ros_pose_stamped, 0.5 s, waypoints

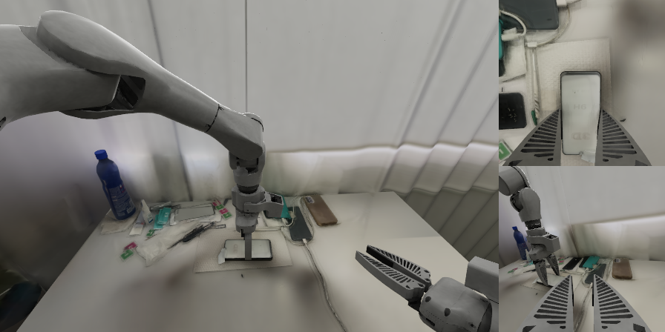R 163 -253 178, 84 48 -26, 45 -88 -17, 35. L 307 16 28, 0 1 -100, -100 3 0, 65. Base. Camera -115 22 588, 85 -2 -52, -2 -100 0
right_pose: {position: {x: 0.1629, y: -0.2530, z: 0.1784}, orientation: {x: -0.782, y: -0.136, z: -0.571, w: 0.208}}
right_gripper: {position: 0.0347}
left_pose: {position: {x: 0.3069, y: 0.0157, z: 0.0278}, orientation: {x: -0.698, y: 0.716, z: 0.002, w: 0.003}}
left_gripper: {position: 0.0650}
base: {forward: 0.0000, left: 0.0000, turn_left: 0.000}

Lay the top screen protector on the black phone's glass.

right_pose: {position: {x: 0.1630, y: -0.2520, z: 0.1778}, orientation: {x: -0.783, y: -0.134, z: -0.570, w: 0.209}}
right_gripper: {position: 0.0358}
left_pose: {position: {x: 0.3077, y: 0.0158, z: 0.0281}, orientation: {x: -0.700, y: 0.714, z: 0.000, w: 0.007}}
left_gripper: {position: 0.0818}
base: {forward: -0.0006, left: 0.0000, turn_left: 0.000}
